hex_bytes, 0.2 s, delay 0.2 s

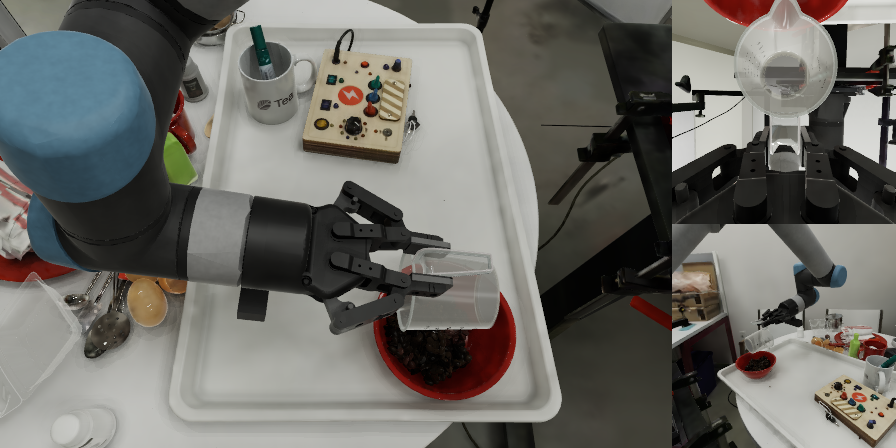R 80 356 141, 98 20 -6, 6 0 100, 24. Camera 568, 0 89 45, 100 0 0

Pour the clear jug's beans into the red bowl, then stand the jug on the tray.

96A8796D07F7BC680FFFF
